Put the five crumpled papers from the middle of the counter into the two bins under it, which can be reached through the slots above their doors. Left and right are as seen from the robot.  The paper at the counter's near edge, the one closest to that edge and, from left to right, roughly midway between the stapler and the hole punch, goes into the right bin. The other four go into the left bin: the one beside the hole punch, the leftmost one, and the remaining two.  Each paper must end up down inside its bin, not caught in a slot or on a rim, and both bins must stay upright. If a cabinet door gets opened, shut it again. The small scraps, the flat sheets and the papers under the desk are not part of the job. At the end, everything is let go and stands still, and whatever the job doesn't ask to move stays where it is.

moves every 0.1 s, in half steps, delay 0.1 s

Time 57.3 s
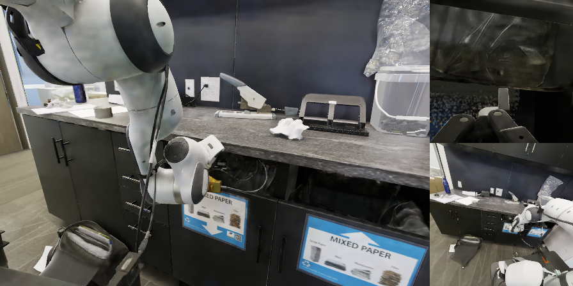C519 R503594445530550581405508531053e458493333

R504506505
R500502504
R495500502
R495498502
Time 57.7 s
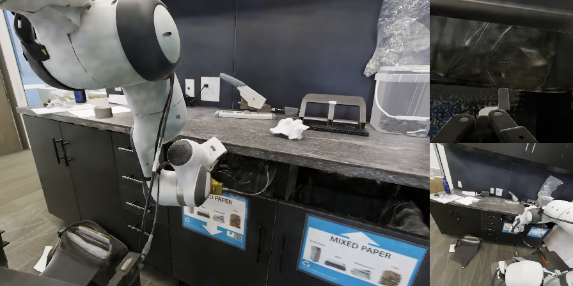C519 R505595446529550582405506531053e460495332

R496498500
hold
hold
hold
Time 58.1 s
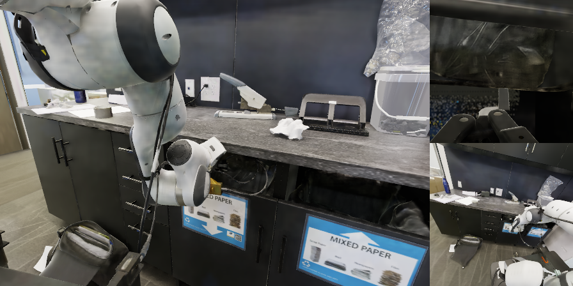C519 R504595446529550582405505531053e460495332

hold
hold
hold
hold
